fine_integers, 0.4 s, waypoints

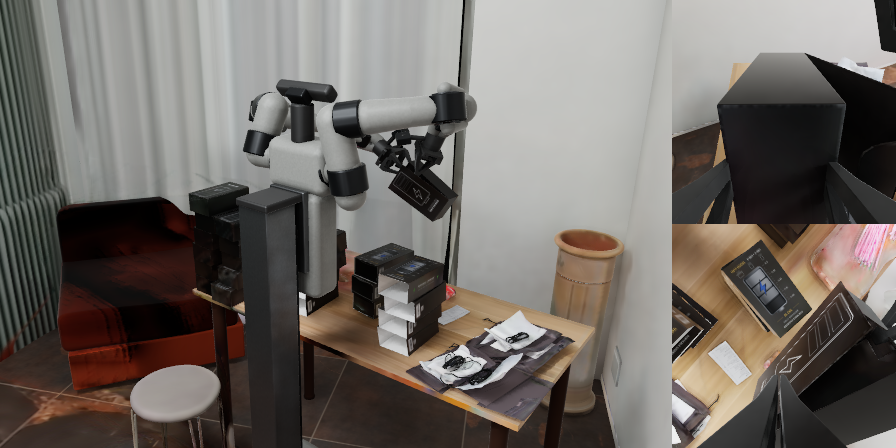R 396 -88 477, -2 41 -91, 70 66 28, 1. L 477 5 445, 0 -87 -49, -100 -3 4, 52. Camera -1144 -1067 969, 72 61 -34, 65 -76 0
39611,-8772,47721,-10902,-26967,-5658,138,47740,512,44522,16108,-15366,8962,5241

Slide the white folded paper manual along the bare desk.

38459,-16497,46416,-12342,-26466,-5230,1500,45093,3774,44861,16751,-12139,9326,4509
